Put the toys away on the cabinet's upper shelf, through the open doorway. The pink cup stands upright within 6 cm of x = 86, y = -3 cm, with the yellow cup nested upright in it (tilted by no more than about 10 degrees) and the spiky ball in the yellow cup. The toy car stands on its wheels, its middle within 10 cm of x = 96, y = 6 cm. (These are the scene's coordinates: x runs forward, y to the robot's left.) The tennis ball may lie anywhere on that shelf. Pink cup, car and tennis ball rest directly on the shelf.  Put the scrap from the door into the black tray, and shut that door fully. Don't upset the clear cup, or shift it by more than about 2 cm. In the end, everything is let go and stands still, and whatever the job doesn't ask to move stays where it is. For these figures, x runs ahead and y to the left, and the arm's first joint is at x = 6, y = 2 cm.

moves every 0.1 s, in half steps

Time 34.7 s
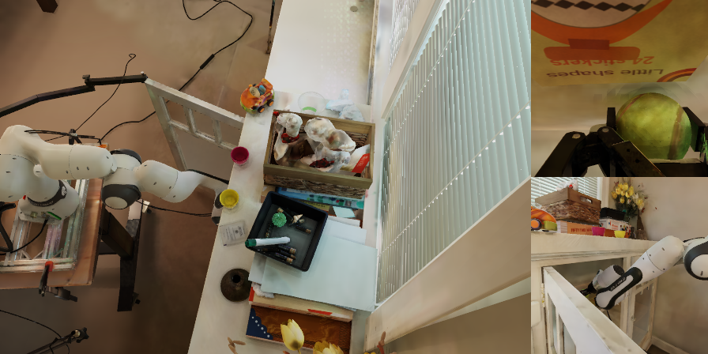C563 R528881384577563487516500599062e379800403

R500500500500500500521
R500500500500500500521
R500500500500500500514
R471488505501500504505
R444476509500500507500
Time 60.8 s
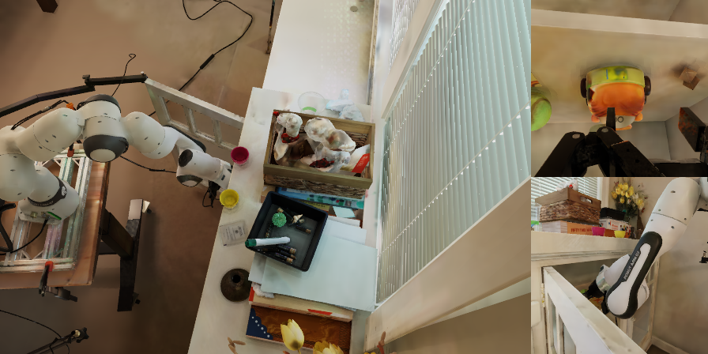C563 R493865427575567500504496600063e375750421

R418454487508502514500
R412422476509500516500
R408390464508500517500
R407368457507500520500e401340452
R411356452506500521500
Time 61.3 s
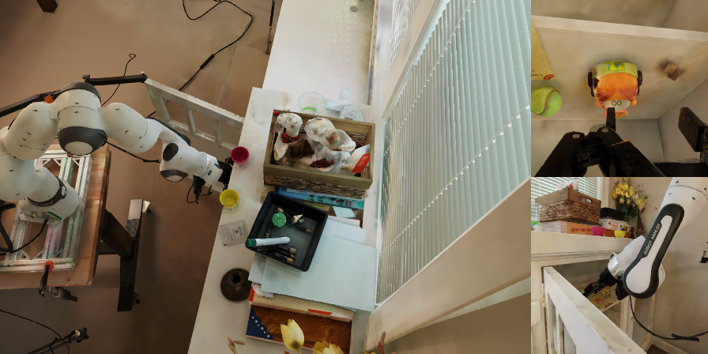C563 R480850425570571503501494600063e366731416

R415350451506500521500
R420350448505500519500
R426352446503500518500
R432352444503502518500
R438354444502502516500
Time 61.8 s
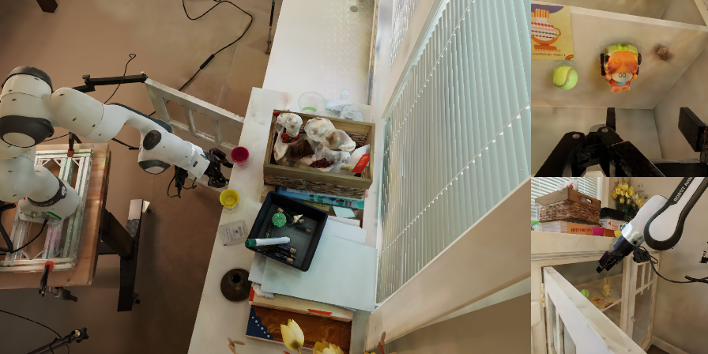C563 R468822418563578506499494600063e342708409

R445352441501502514500
R454352437500500513500
R466352428498502511500
R479352423500504510500
R494356416502506509500
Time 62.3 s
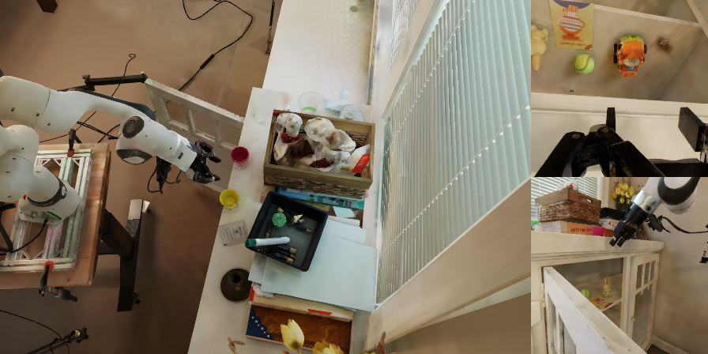C563 R460795408557582505498495600063e319698404

R511356412502508506500
R530360404504510505500
R544364399502512503500
R559372392504514502500
R571378388504516502500
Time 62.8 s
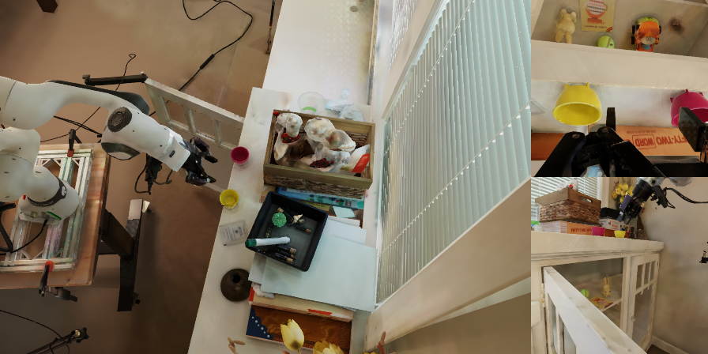C563 R461769393556583503502495600063e309697403

R580386384503518500500
R589390380503518500500
R578428408503514500500
R584430406503516500500
R589426402503516500500
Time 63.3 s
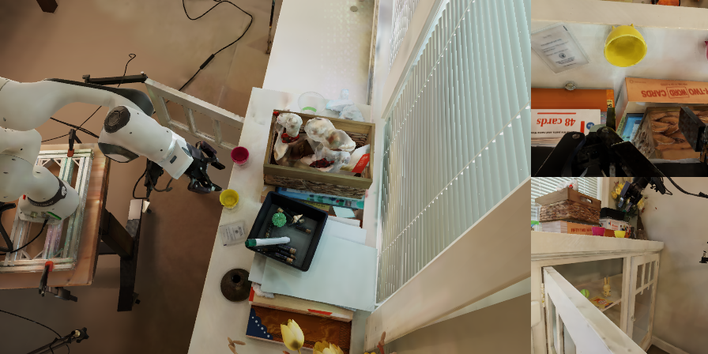C563 R469751378557582499509494599063e315698401

R603416387503518500500
R587434406503516500500
R595436400504518499500
R602456410504516499500
R610466409504516499500
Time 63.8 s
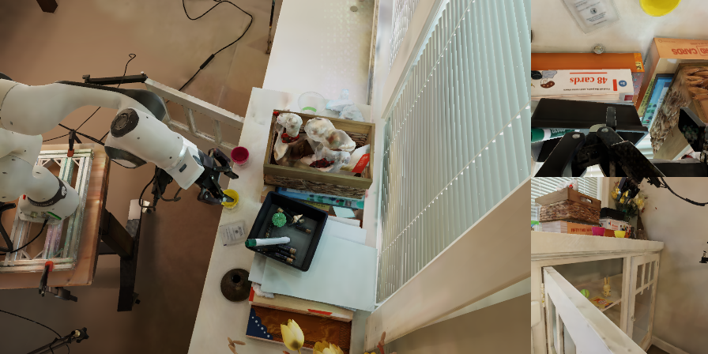C563 R480739364558581496516494599063e326701398

R612478413504516499500
R598488428504514499500
R592502440504512499500
R583510450503510500500
R575512456503510500500
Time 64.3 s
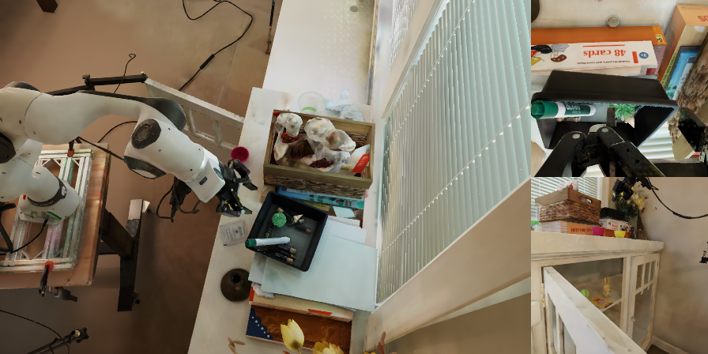C563 R492738356558581494519494598063e340707395

R567512459504510499500
R558510464504510499500
R551508464506510501500
R545508466506510501500
R541506469504510499500
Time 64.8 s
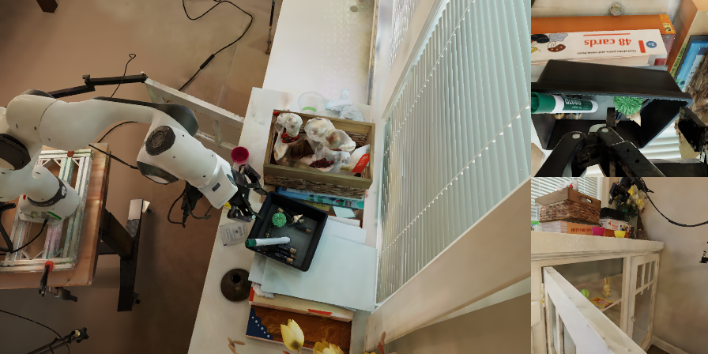C563 R498740353558581494519493598063e347712393

R541508469504510499500
R540510470504510499500
R534508472504510499500
R528506474504510499500
R525504476504510499500
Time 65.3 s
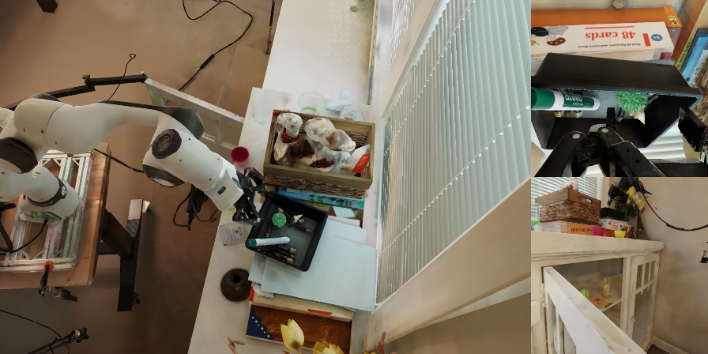C563 R501741352558581494520494598063e350715392

R521502479504510499500
R519502478506510501500
R519502478506510501500
R520500480502508499500
R519490485
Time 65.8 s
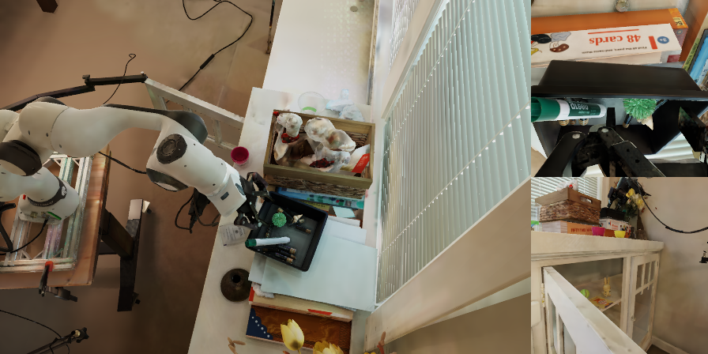C563 R501744350556582494523492597063e352716392

R514480495
R507474500
R501478502
R496486501
R496496501
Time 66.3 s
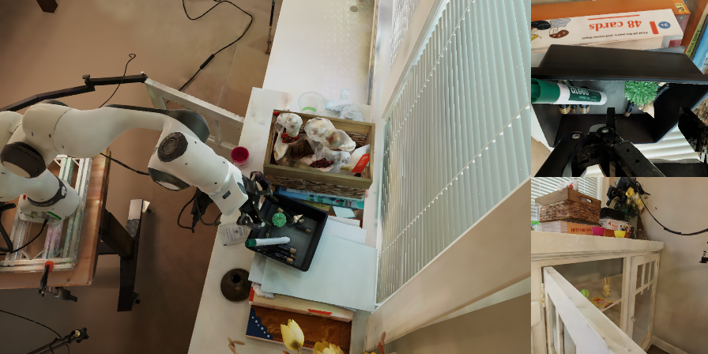C563 R504741349558581493524492597063e354718391

R494504502
R494504502
R494504502
R494504502
R494504502
R494504502
R496502501
R496500501
R496498501
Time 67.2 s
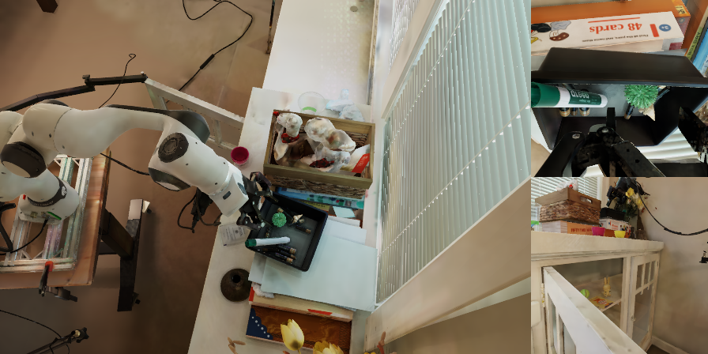C563 R504742349558581493524492597063e354718391

R496496501
R498496501
hold
hold
hold
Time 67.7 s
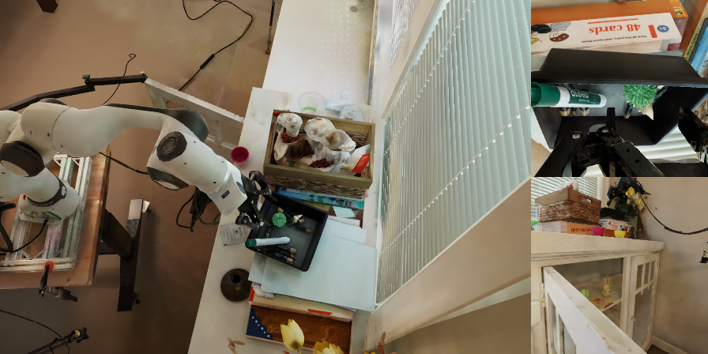C563 R503742349558581493524492597063e354717391

R506506498500500500491
R509510498500500500491
R513514498500500500494
R518518497
R519516495
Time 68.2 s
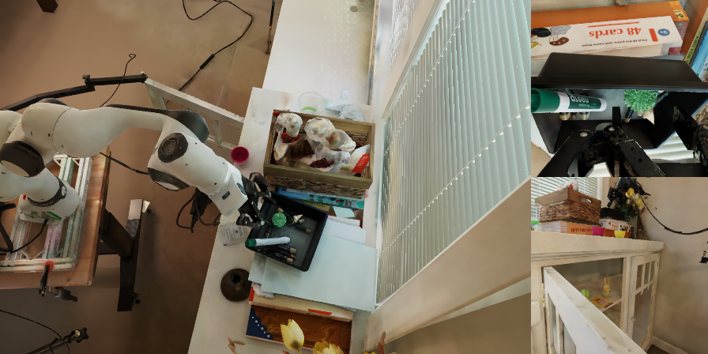C563 R503743349557582493524492597054e354718391

R522518496
R525518496
R526518495
R529518495
R529516495
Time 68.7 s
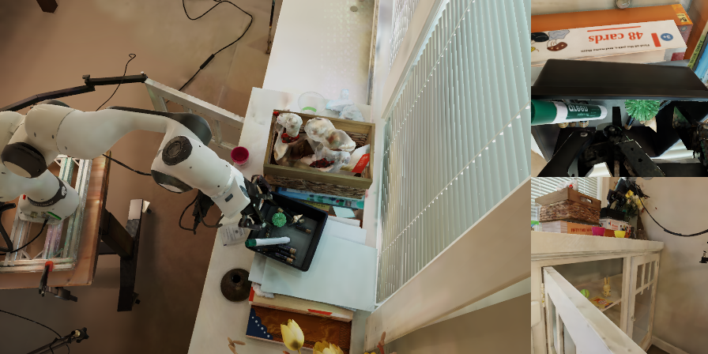C563 R504746349556582493524492597054e355719391

R531516494
R532514496
R534514495
R535514496
R534512495
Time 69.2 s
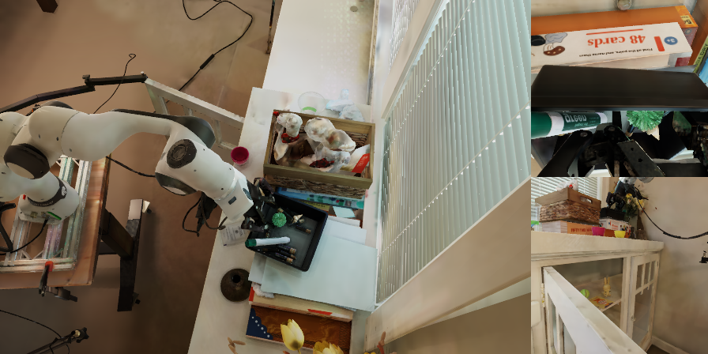C563 R505750349556583493524492597054e356720391

R534512495
R534512495
R534514495
R532514496
R532516496
